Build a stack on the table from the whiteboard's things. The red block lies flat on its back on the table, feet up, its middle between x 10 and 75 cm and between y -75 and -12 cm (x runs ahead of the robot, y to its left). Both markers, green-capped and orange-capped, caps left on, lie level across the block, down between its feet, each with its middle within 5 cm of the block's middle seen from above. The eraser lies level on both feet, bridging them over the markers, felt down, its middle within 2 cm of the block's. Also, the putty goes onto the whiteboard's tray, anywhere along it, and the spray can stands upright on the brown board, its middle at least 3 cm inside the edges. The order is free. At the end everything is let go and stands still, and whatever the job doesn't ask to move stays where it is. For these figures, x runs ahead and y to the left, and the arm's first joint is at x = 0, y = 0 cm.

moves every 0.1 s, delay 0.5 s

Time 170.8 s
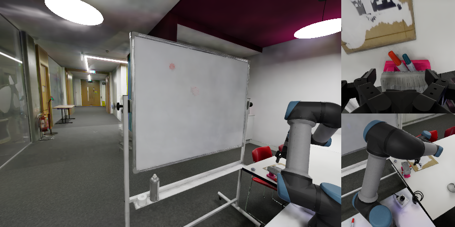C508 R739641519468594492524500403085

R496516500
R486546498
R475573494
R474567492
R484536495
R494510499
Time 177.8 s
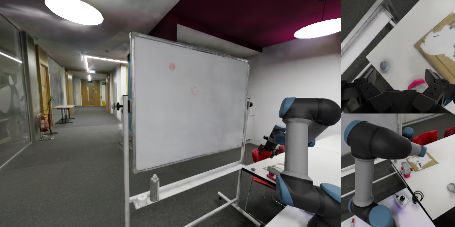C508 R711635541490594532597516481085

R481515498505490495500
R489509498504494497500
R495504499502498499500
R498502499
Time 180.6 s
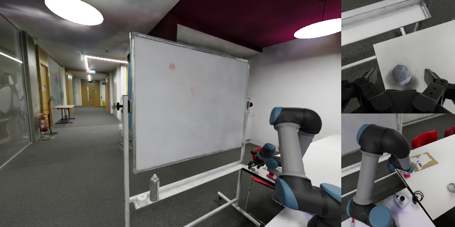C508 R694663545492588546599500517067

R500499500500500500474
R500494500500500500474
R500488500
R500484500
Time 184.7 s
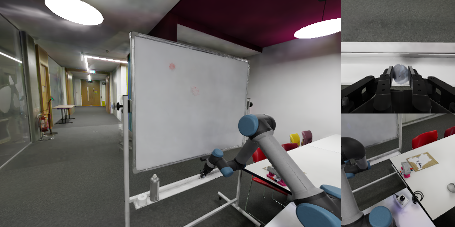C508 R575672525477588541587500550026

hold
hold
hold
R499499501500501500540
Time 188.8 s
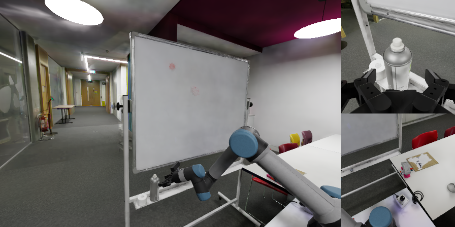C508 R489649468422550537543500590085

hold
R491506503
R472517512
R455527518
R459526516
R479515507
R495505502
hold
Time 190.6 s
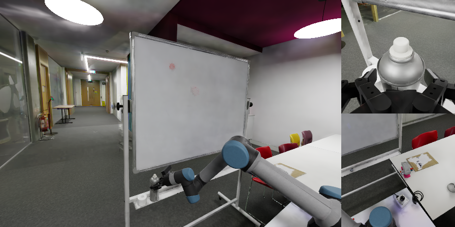C508 R475658473422550537543500590067

R502486499
R505485497
R506481496
R506481495
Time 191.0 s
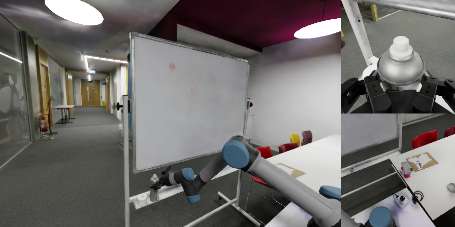C508 R475656473422551537543500590063

R506480495
R504485496
R502489499
R500494500
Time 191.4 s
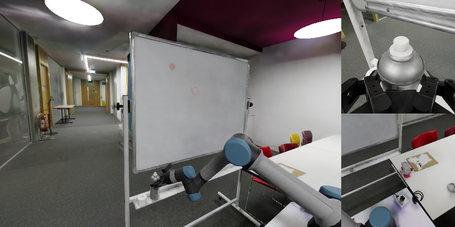C508 R477652471422551537543501590063

R500494501
R499494501
R500494501
R500496501
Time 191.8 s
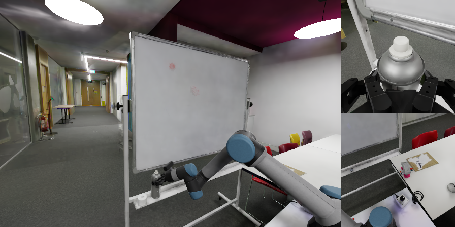C508 R478649470422551537543501590063

R500497501
hold
hold
hold
hold
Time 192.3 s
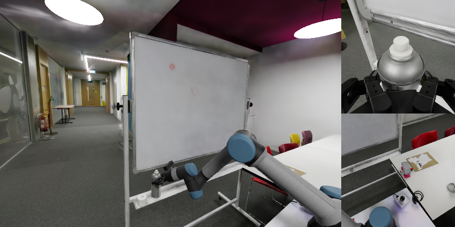C508 R478648470422550537543501590063

R506499504
R522497514500501499490
R545494527500503499490
R569491536500505498490
R588488539500506499490
R602485535500506498490
R609484528500507499490
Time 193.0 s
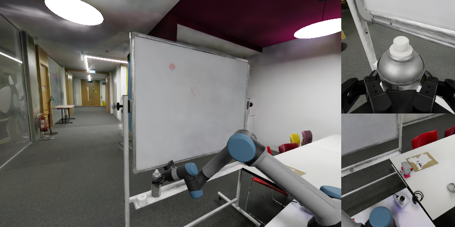C508 R480647472422550537543501590063

R610483517500507498490
R604483506500507499490
R593484497500506499490
R578486491500505500490
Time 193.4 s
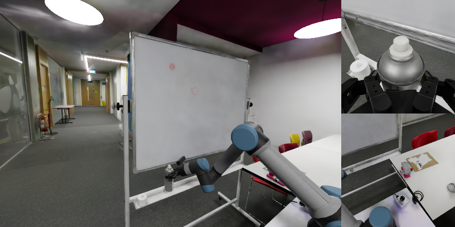C508 R510643485426552542549500587063

R559490489500504500490
R536493491
R515498495
R503500498
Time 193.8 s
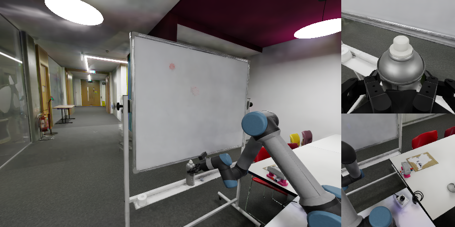C508 R548637490431553549557499582063

hold
hold
hold
hold
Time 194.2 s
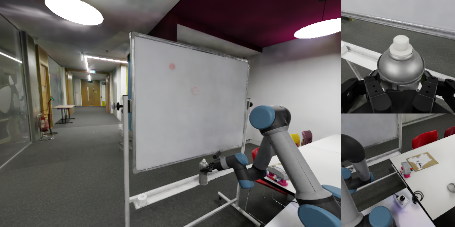C508 R564634487432553551560499580063

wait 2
R503501504500501500490
R512502516500503499490
R526502534500505499490
R543502553500508499490
R560502568500511500490
R577502577499513500490
R595502583499515500490
R612501583499516500490
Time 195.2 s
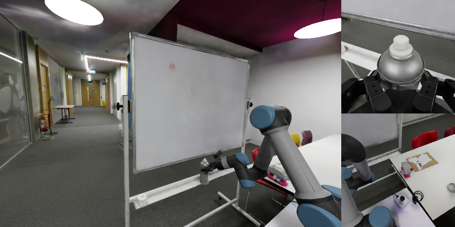C508 R568634492434553553562498578063

R628501580500517500490
R642500572500518500490
R595500543500512500490
R602499535500512501490
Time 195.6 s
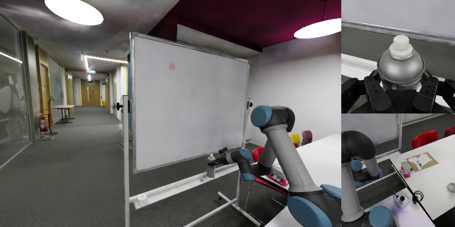C508 R593635519443554562573499568063

R620499531500514501490
R607499526500512501490
R606499515500512500490
R620498508501513501490
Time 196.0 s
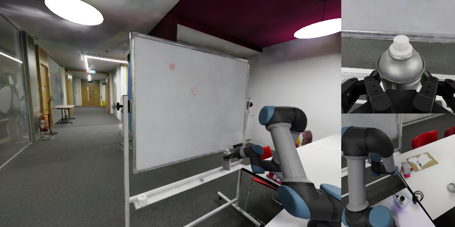C508 R639634545458554573586499551063

R606498506501512500490
R599498497501511501490
R605497489501511501490
R636495481501515501490
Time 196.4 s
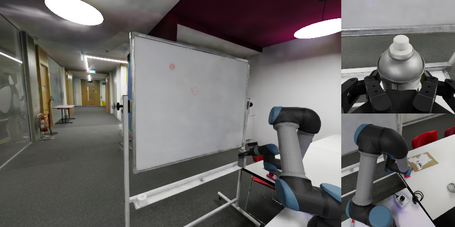C508 R680634555469553579593500537063

R617495476501513500490
R595496475501511500490
R570498478501508500490
R542499485501505501490
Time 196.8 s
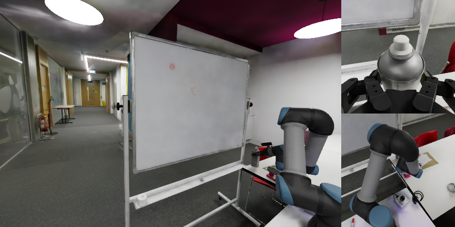C508 R722632554482551584598500521063

R519500493
R506500498
R502501500
R502501500
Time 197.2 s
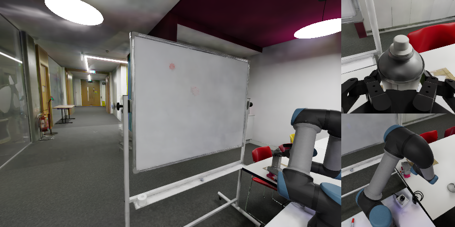C508 R753631547492550586600500509063

hold
hold
hold
hold
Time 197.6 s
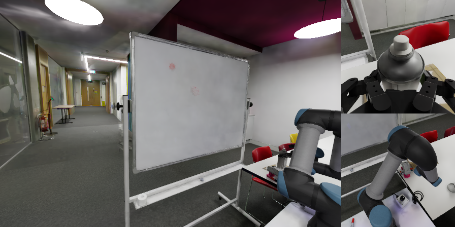C508 R757631545493550586600500508063

R500507500
R500521500
R500526500
R500517500
R500505500
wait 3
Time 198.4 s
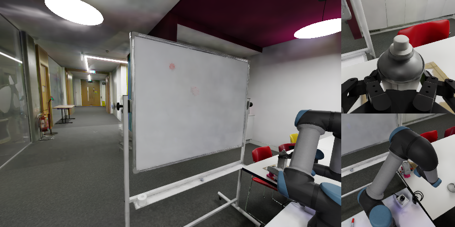C508 R757637545493550586600501507063

hold
R500499500500500499522
R500499500500500500522
R500499500500500500522
R500499500500500500515
R500494496
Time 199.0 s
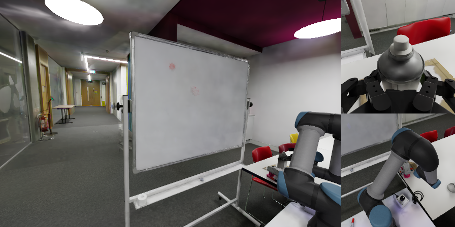C508 R757638545493550586600501507063

R501490492
R501487489
R501487489
R500487489
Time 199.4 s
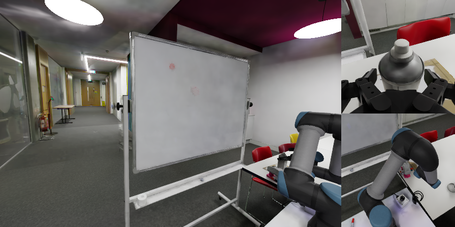C508 R757638545493550586600501507085

R500488490
R500489490
R500488489
R500487488
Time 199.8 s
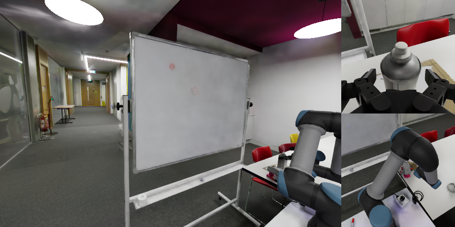C508 R758634541494550586600500507085

R501487489
R501487489
R500488490
R500493493
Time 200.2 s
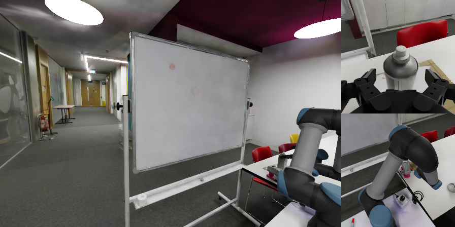C508 R758630538494550586600500507085

R500497497
hold
hold
hold
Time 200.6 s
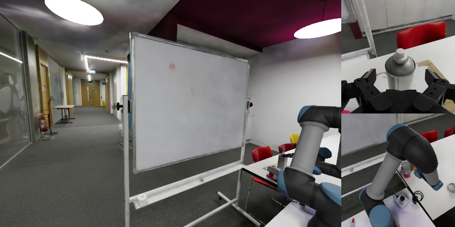C508 R758626535494550586600500507085

hold
hold
hold
hold
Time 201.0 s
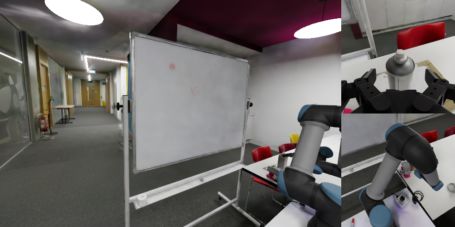C508 R758625534494550586600500507085

hold
hold
hold
hold
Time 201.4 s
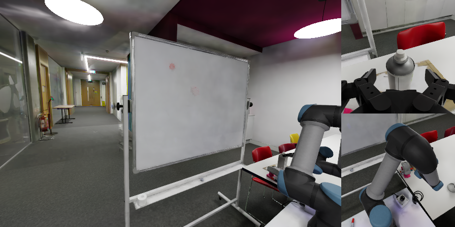C508 R758625534494550586600500507085

hold
hold
hold
hold
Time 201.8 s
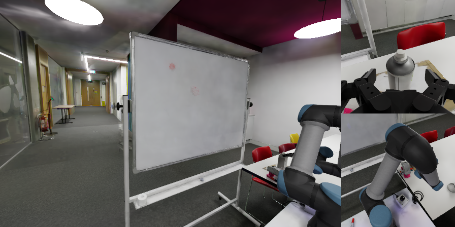C508 R758625534494550586600500507085

done
